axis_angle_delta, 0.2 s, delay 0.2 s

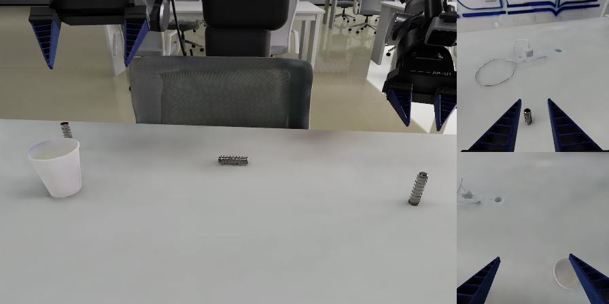R 434 -219 226, 78 13 -61, 16 -99 0, 103. L 418 282 132, 91 -32 -28, -33 -94 1, 41. Camera 884 7 334, -87 -5 -49, -5 100 0

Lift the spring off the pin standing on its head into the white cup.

left position: -0.7 3.0 -7.6; rotation: 0.29 0.37 -0.88 5.7; gripper: 4.0
